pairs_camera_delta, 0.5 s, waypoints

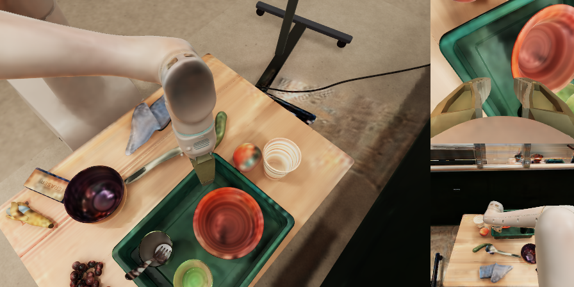R -27 73 635, 14 72 68, 37 60 -71, 66. Camera 719, 0 -46 -89

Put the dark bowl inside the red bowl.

position x=-199 y=-31 z=-1 rotation rx=+9.3 ry=-3.2 rz=+2.0 grip=+1
